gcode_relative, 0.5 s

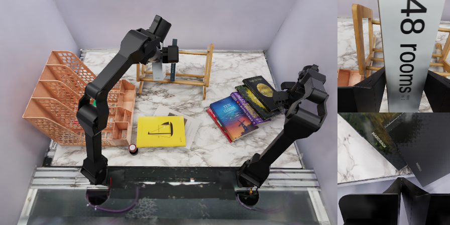R 325 -542 66, 8 -16 -98, 99 -10 9, 0. L 422 72 280, 62 -8 -78, -2 -100 8, 39. Camera -169 17 853, 50 0 -87, 1 -100 1

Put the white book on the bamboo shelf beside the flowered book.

T2 G91 G1 X22.1 Y7.3 Z-17.0 A1.4 B0.2 C-1.6 S0.0
